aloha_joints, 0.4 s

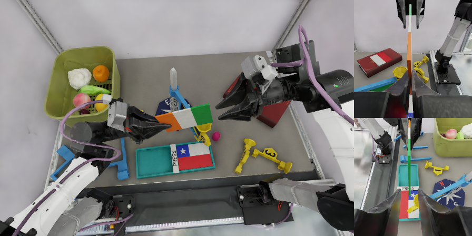R joints 15 73 92 -69 -70 -48, 196 -99 385, -5 97 -25, 100 4 -2, 30. L joints -25 59 33 54 59 -25, 188 50 344, 5 -97 24, -100 -4 2, 4. Camera -33 32 816, 45 -3 -89, -7 -100 -1
[-0.440, 1.027, 0.576, 0.941, 1.038, -0.443, 0.04, 0.267, 1.280, 1.613, -1.206, -1.230, -0.837, 0.33]

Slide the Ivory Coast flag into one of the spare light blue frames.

[-0.440, 1.027, 0.576, 0.941, 1.039, -0.443, 0.00, 0.377, 1.252, 1.532, -0.978, -1.148, -0.639, 0.34]
